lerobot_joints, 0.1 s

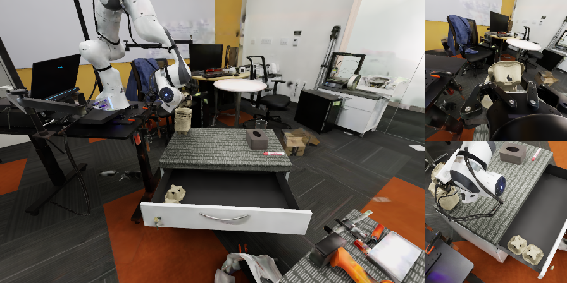R joints -16 33 -5 -127 59 98 10, 423 71 272, -11 94 -32, 99 14 9, 72. Camera 817 -1062 598, -15 87 -47, 99 17 0
{"j1.pos": -16.1, "j2.pos": 32.6, "j3.pos": -4.8, "j4.pos": -126.7, "j5.pos": 59.4, "j6.pos": 98.4, "j7.pos": 10.4, "grip.pos": 81}

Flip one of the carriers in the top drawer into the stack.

{"j1.pos": -16.6, "j2.pos": 34.5, "j3.pos": -2.3, "j4.pos": -129.1, "j5.pos": 64.9, "j6.pos": 95.8, "j7.pos": 10.6, "grip.pos": 81}
